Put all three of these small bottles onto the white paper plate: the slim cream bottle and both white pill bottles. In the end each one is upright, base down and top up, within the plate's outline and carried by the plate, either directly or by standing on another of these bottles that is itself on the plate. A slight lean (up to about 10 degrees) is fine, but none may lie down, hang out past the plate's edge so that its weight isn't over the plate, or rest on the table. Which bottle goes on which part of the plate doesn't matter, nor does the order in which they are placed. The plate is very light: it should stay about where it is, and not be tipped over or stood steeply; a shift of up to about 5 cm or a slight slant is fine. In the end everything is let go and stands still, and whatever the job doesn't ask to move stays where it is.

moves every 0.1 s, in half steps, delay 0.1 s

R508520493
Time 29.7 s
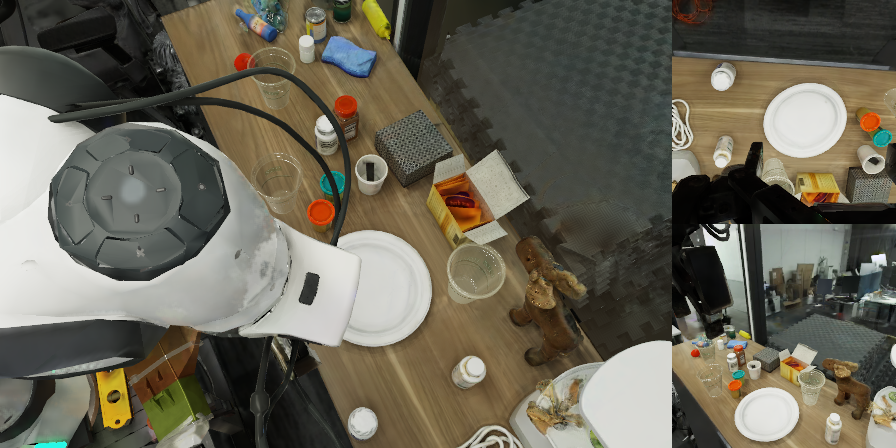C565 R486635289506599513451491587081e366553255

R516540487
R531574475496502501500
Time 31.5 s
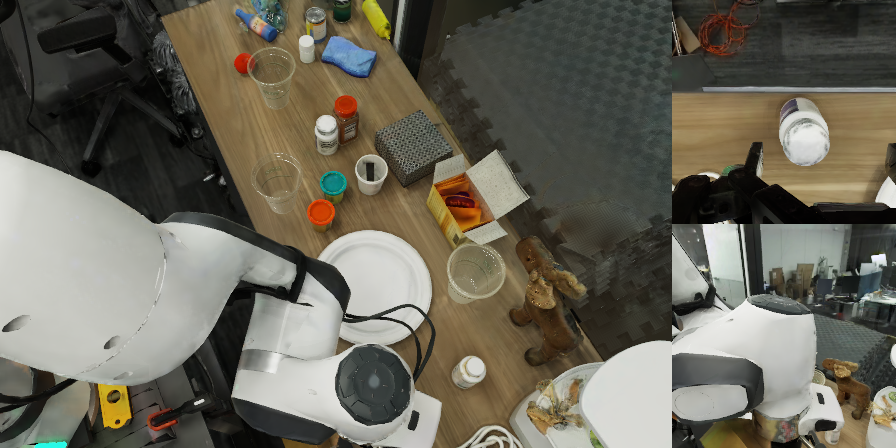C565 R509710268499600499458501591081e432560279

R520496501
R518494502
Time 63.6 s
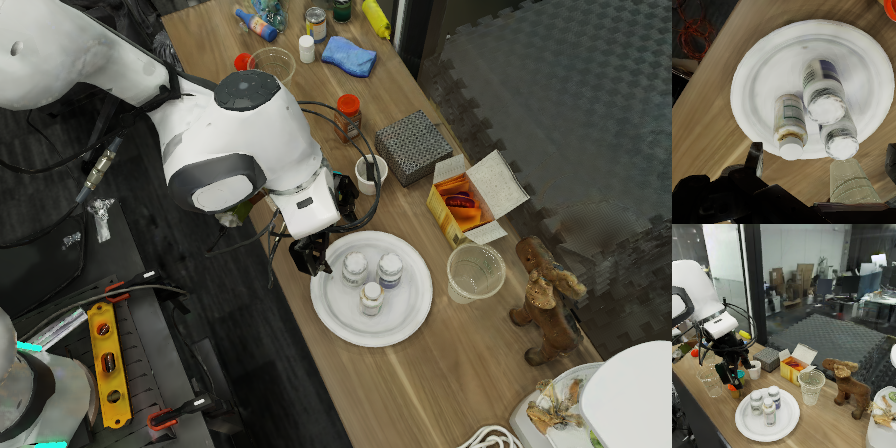C565 R502697330528595485546500589081e397564321

R504500499
R504500499
R504500499
R504500499
R504500499
R504500499
R504500499
R504500499
R504500499
R504500499
hold
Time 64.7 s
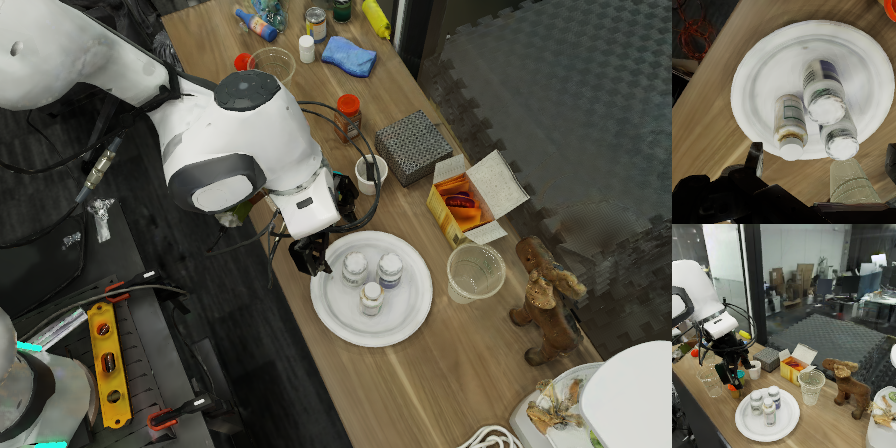C565 R502697330528595485546500589081e397564321

hold
hold
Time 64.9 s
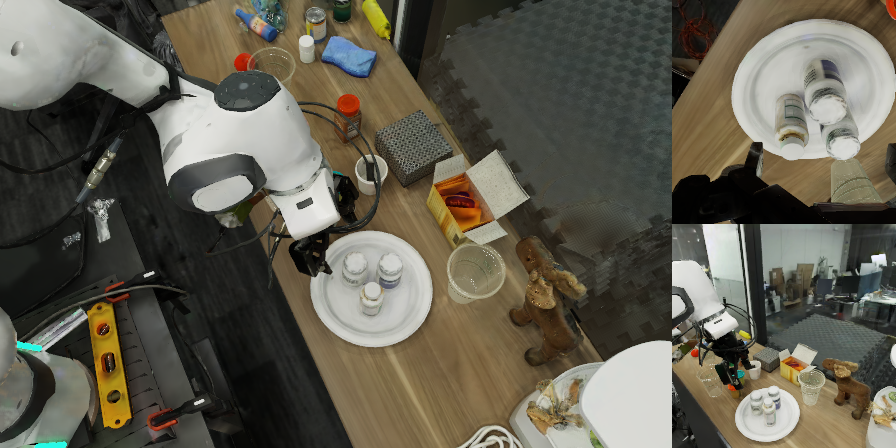C565 R502697330529595485546500589081e397564321

hold
hold
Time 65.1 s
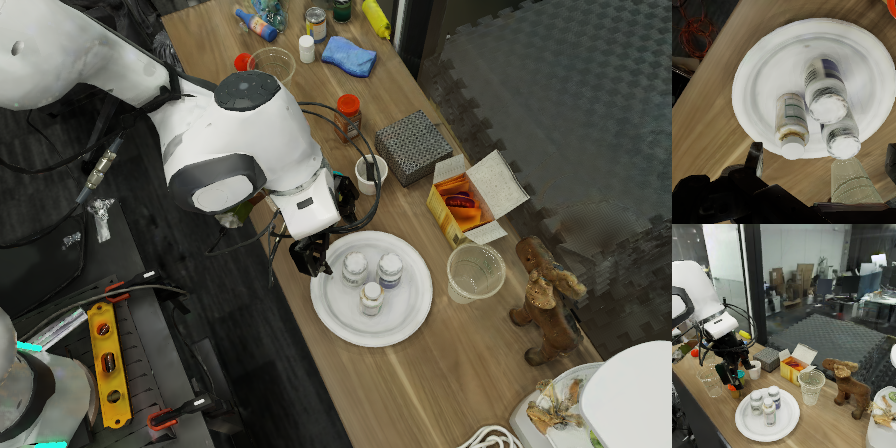C565 R503697330529595485546501589081e397564321

hold
hold
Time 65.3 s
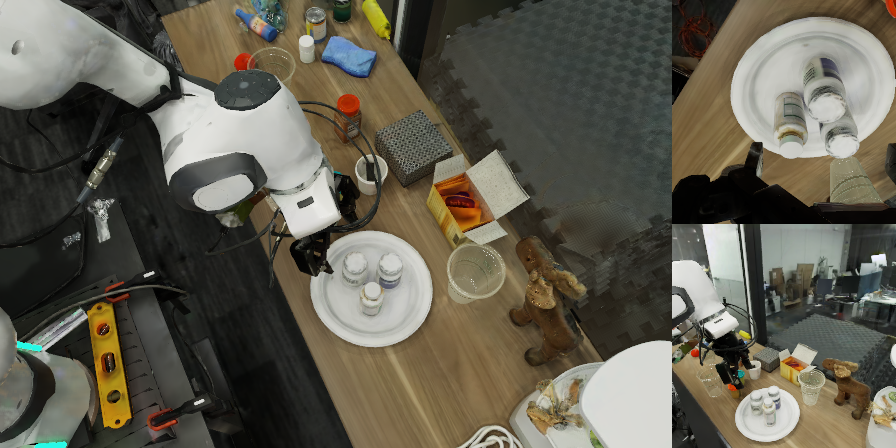C565 R503697330529594485546501589081e397564321

done
